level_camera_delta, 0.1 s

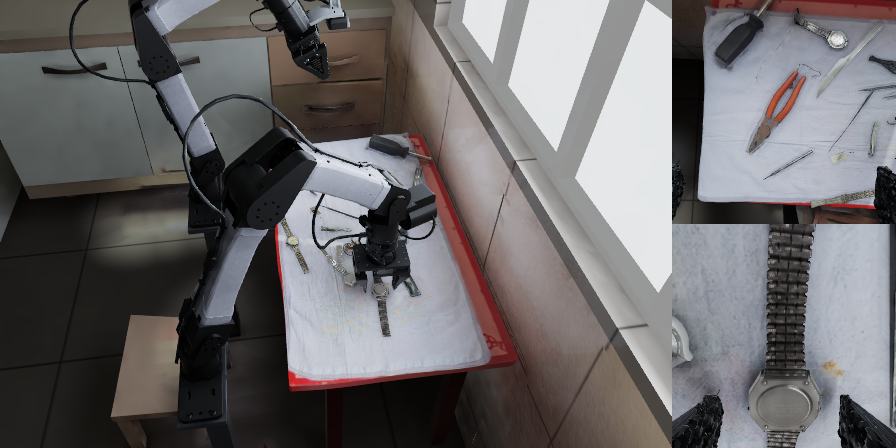R 92 864 712, 1 100 0, 99 -1 10, 58. L -30 571 1069, 47 88 7, 17 -1 -99, 94. Camera 884, 0 70 72, 100 -1 0

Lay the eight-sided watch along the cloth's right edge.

R501505498500503502499
